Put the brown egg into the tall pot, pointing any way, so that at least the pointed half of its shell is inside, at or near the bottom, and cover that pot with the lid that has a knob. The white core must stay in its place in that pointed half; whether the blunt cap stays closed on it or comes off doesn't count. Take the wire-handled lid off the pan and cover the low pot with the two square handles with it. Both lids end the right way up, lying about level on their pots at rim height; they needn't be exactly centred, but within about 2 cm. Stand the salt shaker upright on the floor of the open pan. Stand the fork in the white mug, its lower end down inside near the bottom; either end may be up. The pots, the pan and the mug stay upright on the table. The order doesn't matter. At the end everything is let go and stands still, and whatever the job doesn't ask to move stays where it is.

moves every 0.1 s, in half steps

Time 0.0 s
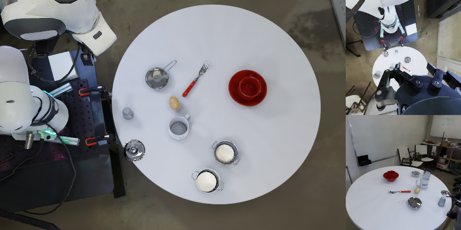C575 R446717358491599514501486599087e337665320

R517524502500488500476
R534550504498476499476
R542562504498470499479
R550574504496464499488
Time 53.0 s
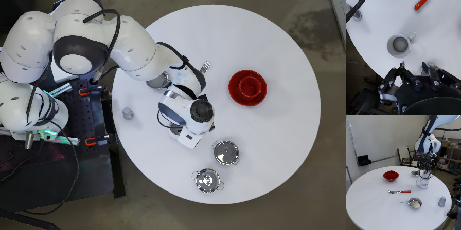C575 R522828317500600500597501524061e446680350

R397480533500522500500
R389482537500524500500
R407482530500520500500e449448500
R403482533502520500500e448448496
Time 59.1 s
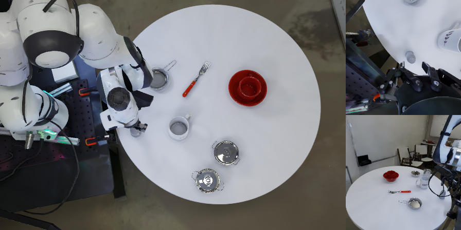C575 R462831325501600498592499461061e432666348

R503504503
hold
R499500504
R499500504
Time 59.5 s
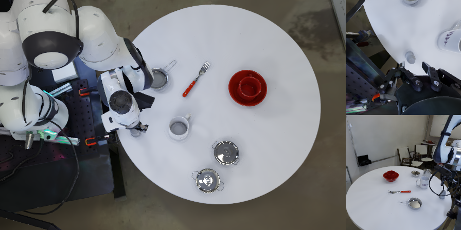C575 R462832325500600500592501461061e432666348

R499500504
hold
hold
hold
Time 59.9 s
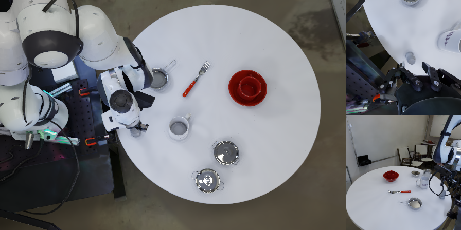C575 R463832326499600500592501461061e432666348

hold
hold
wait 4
R500522498
R500544498
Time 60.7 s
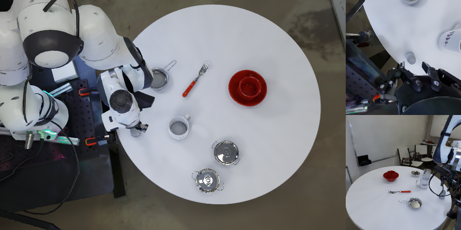C575 R462832325499600500592501460061e433667349

R500558500
R506564499
R508560498
R508554500
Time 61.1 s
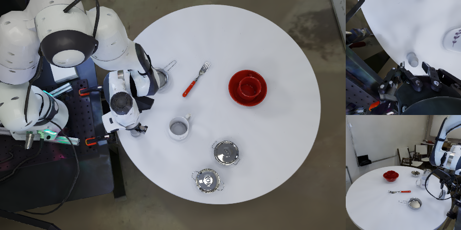C575 R461839325499600499592501460061e439673352

R509542502
R509530502
R509520502
R507514503
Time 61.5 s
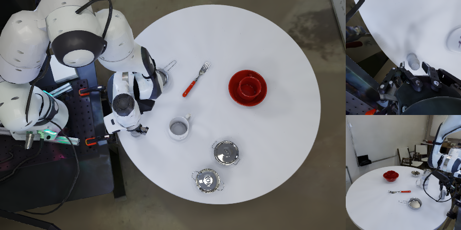C575 R462843325498600499592501461061e442677353

R507510504503500497492
R505506503503500497492
R505506503503500497494
R505504503
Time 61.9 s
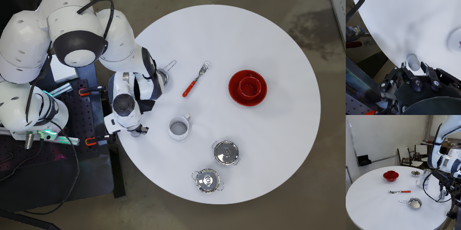C575 R462844325498600499592501461053e443678354

R505504503
R504504501
R504504499
hold
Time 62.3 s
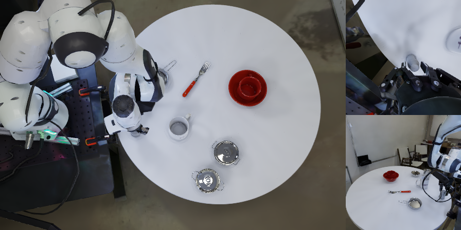C575 R462844325500600500592500461053e443678353

hold
R499500504
R497500505500498500460
R497498505498498500460
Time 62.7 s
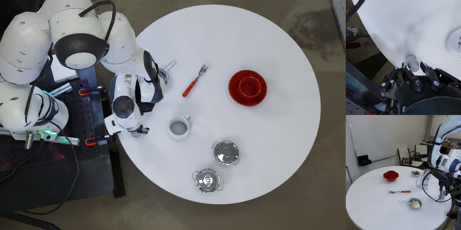C575 R463844325500600501592501461051e444678353

R499498502498500500460
R498498500498500500460
R498498499498500500463
R498498499498500500464
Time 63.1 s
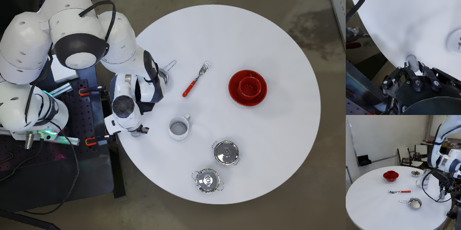C575 R463844325500600501592501461036e444678353

R498498499498500500464
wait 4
R492478500
R486460501
R495424524
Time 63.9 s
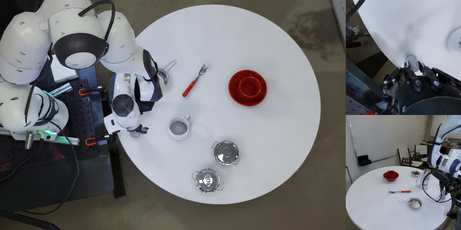C575 R462843325499600499592501461036e442677353

R510392549
R524394576
R527406594505502495490e386412506
R520424602505502497490
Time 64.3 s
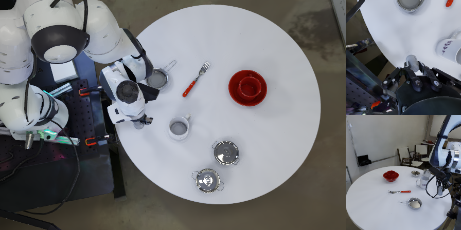C575 R468832334500600498593499462036e433668353

R504450577
R503470571505502503490
R506484568505504505490
R516490576505504505490
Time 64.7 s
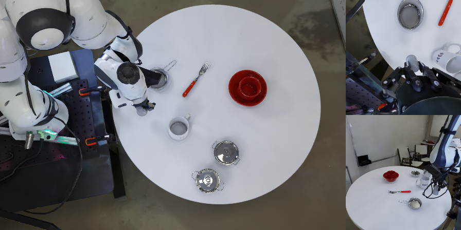C575 R470828346502600498592497462036e425665358

R515492562505502505490
R521494569505502505490
R525498572504502507490
R532500581504502507490
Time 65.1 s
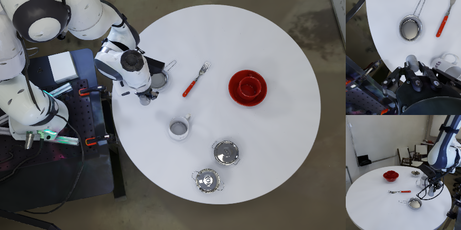C575 R474827357503600500592497462036e421665362

R525502562501502506490
R525506562499502506490
R527510563497502507490
R533510568499502506490
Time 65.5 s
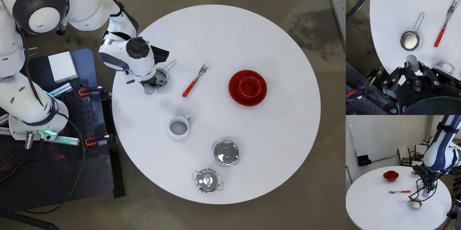C575 R477827368503600501592498462036e419666367

R528510557499502506490
R526514547497502507490
R521518536497502507490
R520518530497502507490
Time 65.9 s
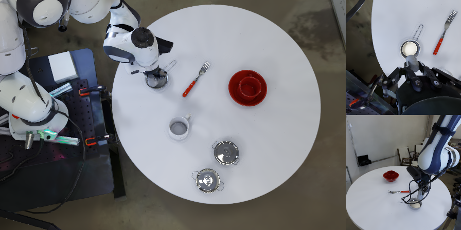C575 R481828377503600501592497462036e419669371

R519518526497502507490
R515516521497500507490
R512514518497500507490
R510512516497500507490
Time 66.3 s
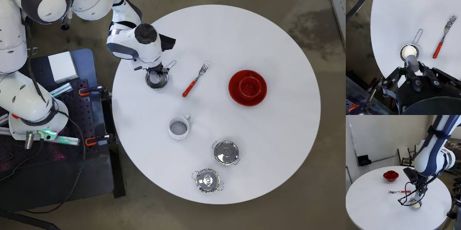C575 R483830381503600500592497462036e420671374

R508510515498502509490
R508510515498502509490
R507508513499502506490
R506506507499500506490
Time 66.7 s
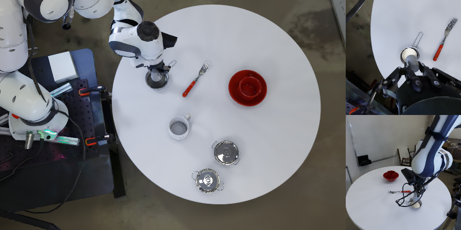C575 R484831383503600500592498461036e420672376

R502506501499500506490
R500504500499500506490
R500504500499502506490
R498502500499502506490
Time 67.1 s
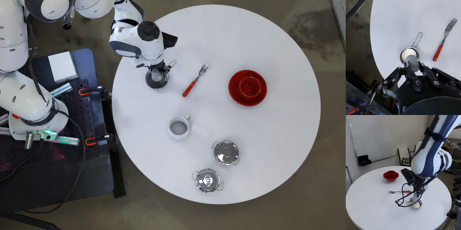C575 R484831384503600500592498461036e420673376

R498502500499502506490
hold
R503500495
R503500495
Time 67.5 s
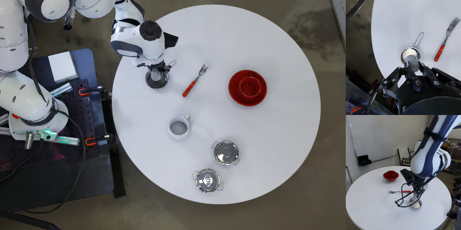C575 R484831384500600500592500461036e420673377

R503500495
hold
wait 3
R501524504
R503548505
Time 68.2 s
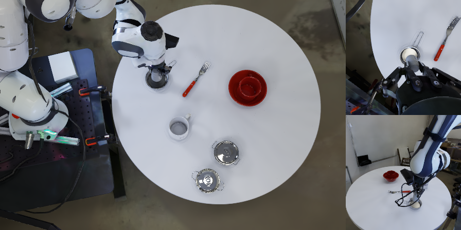C575 R484832383500600500592500461036e421674377

R503562505
R505568503
R509558502
R511546502
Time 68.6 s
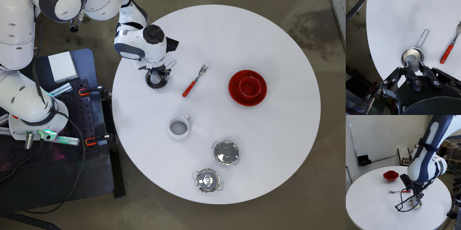C575 R483840384497600499592502460036e425679380

R513530503503498493490
R511518504503498493490
R511510504503498493490
R509504504505498495490
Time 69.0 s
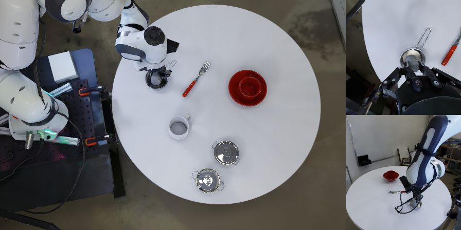C575 R484843384497600498592502460036e427682381

R509502502505498495490
R507502503505498495490
R506502501505498495520
R504502501503498495520
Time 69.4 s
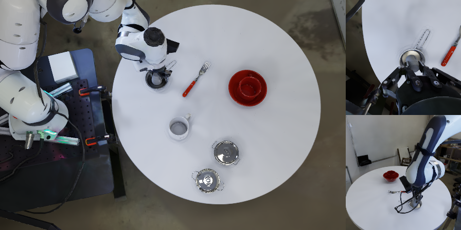C575 R484844384499600500592501461039e428682381

R504500499501500496520
R502500500500500498514
R500500500500500498505
hold
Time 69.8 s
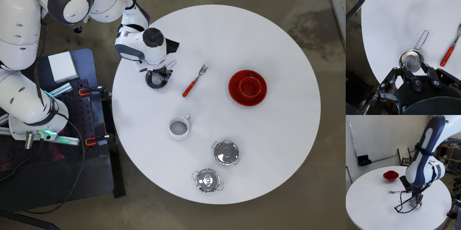C575 R485843384500600500592500461056e428682380

hold
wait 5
R493482496
R488464493
R498428490500502500476
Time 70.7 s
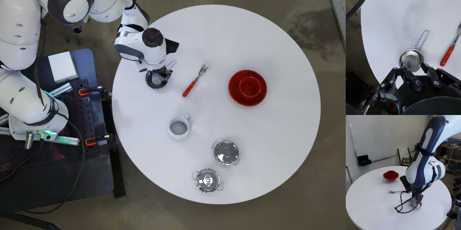C575 R485843383501600500592499461055e428682380

R510394489500504502476
R534400486501508504478
R546420485501512506488
R555448479502514508500
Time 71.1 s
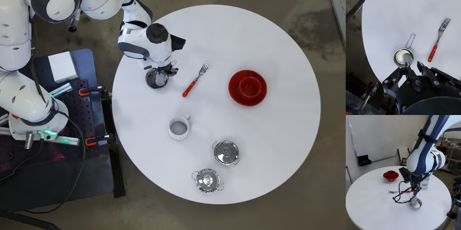C575 R493831381503600500591497458032e424676377

R566472474500516508500
R576488476500516508500
R585496476497516507500
R588516473497516507500
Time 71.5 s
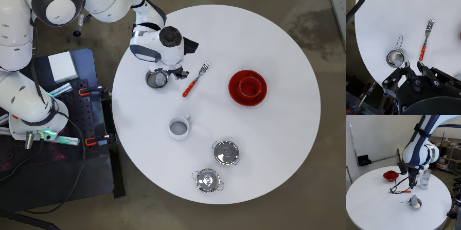C575 R504828378503600502588498452032e427677376

R588532473496514507500
R581540477496514507500
R560536484496510507500
R543542492496510507500
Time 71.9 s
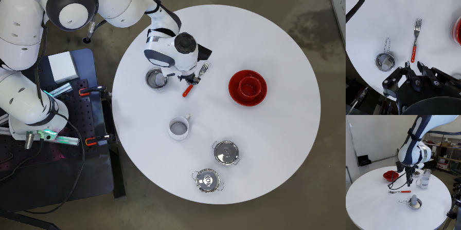C575 R515832373503600501585498447032e433684377

R527544500498508509500
R519544504500508508500
R515540505499508506500
R514534505501510506500
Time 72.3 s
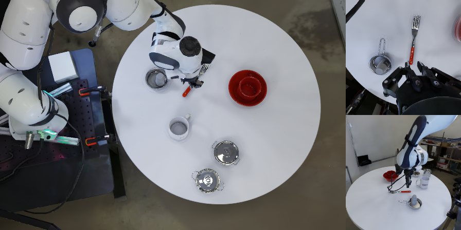C575 R517838372502600499584498446032e437689378

R512528507501510506500
R512524507501508506500
R510522508501508504500
R510520508503508503500
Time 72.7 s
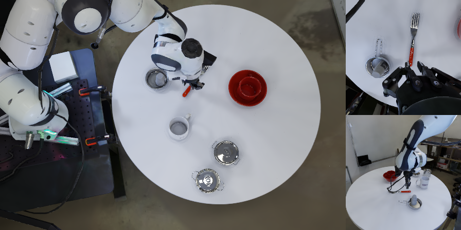C575 R518841372502600499583498445032e439692378

R508518508503508503500
R508512508503508503500
R508508508503506503500
R508504508503506503500
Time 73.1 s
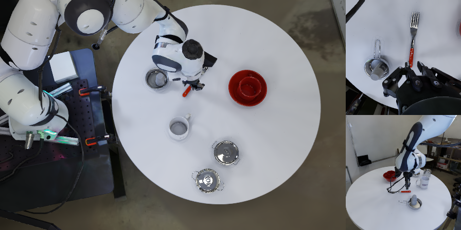C575 R519843372501600499583498444032e440694379

R506502509501506504500
R504500507501506504500
R504500507501504504500
R501500506
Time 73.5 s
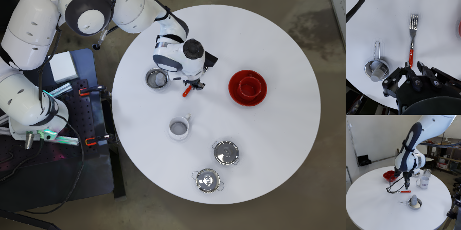C575 R519843373501600500582499442032e440694379

hold
hold
hold
R499500496
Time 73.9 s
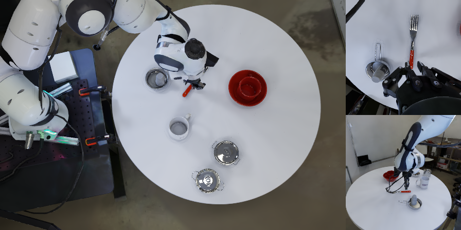C575 R519843374500600500581500442032e440694378

R499500496
R499498496
hold
hold
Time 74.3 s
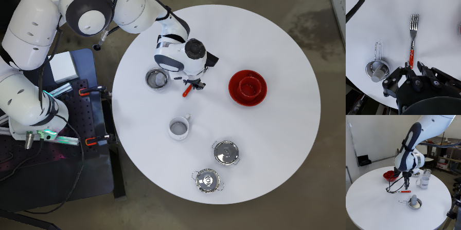C575 R519843373500600500581500442032e440695378

R500512498
R500526498
R498538499
R500546500
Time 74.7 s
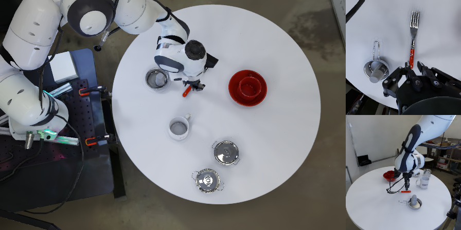C575 R519846372499600499582500442032e441696379

R503546503502502500500
R505540505
R508532506503502495500
R508524508505504495500
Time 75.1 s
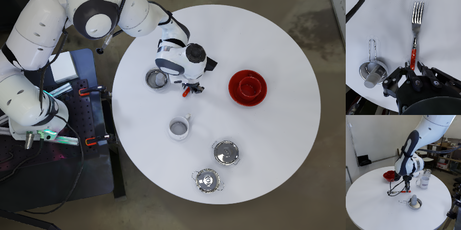C575 R518851372497600498582501442032e443700379

R509516510504504493500
R509510510504504493500
R511508510504502493494
R509506510504502493494
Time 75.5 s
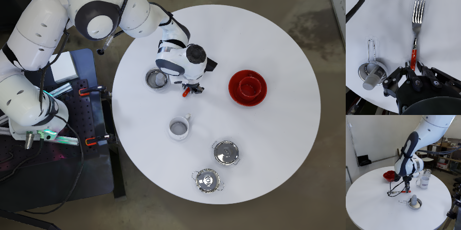C575 R518852372497600498582502442028e444701379

R509506510504502493469
R508506508503502493474
R506504507503502493476
R505504503501500496484
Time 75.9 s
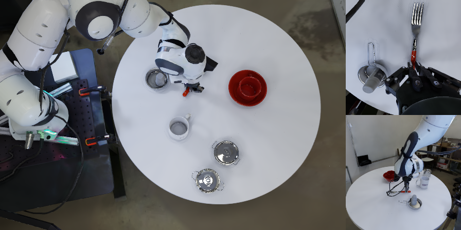C575 R519852373499600499581500441016e444701379

R500504502501498498484
R498504499500498500484
R498504499
R498504499
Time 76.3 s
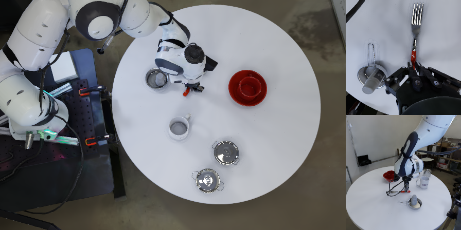C575 R519852373500600500581500441016e443701379

R498504499
R498504499
R491484496
R486462495
R484416494490502509490
R484368494477506518490
R480326494467510526490
R478350503475510523490
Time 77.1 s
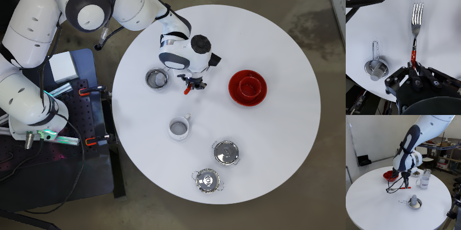C575 R520840372494599491581500441016e438697382

R478344501471514523490
R477344489466516529490
R481328480458518532490
R483314471456518533490
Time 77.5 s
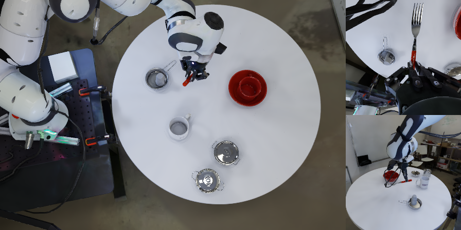C575 R518821374480596479578503438016e433691384

R488354474466514522490
R483354463464514523490
R467364430459516526490
R456358400454516531490
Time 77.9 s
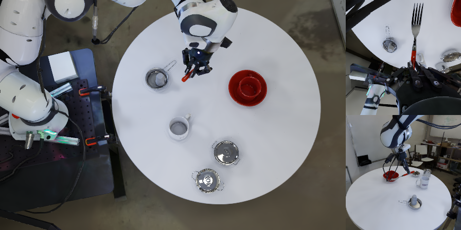C575 R516805369467588467576504435016e432689383

R466388416462514523490e504484483
R469416413467514518490
R464436410467514518490
R457442397466514520490
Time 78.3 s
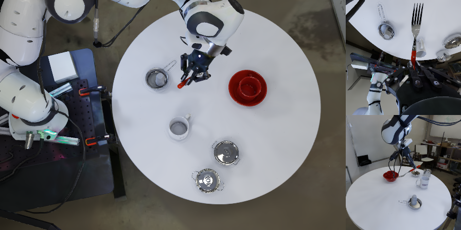C575 R511797358457580458573504432016e434689381

R465448414471512517490
R467454411471512517490
R463454406470510520490
R459454395466510522490
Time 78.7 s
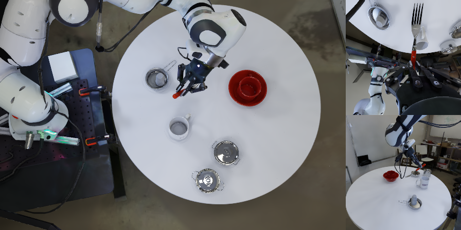C575 R507796347448572454570504428016e436691380

R467456411469508518490
R466456409470508520490
R463454406470508521490
R459450399469508524490
